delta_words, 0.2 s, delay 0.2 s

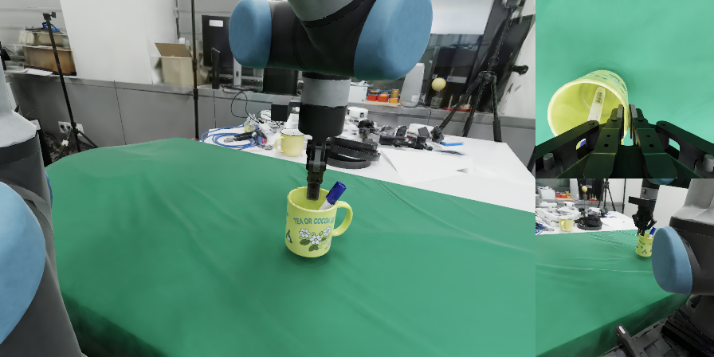R 94 234 469, 1 100 1, 17 -1 98, 6. Camera 352, 2 42 91, 100 -4 0

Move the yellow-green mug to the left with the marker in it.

R left 48 down 1 away 22 ccw 25 close 6
